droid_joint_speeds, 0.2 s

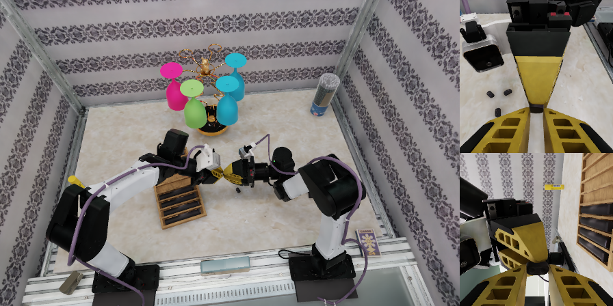R joints 22 109 34 73 -67 90, 277 -20 156, 0 100 -1, -2 -1 -100, 18. L joints -27 94 58 -13 49 40, 279 2 156, 1 -86 -51, -100 -1 1, 10. Camera -127 -14 933, 53 -2 -85, -5 -100 0

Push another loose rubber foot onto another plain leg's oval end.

[0.00, 0.00, 0.00, -0.02, 0.00, 0.00, 0.85, 0.01, 0.01, 0.01, -0.01, 0.00, 0.01, 0.95]
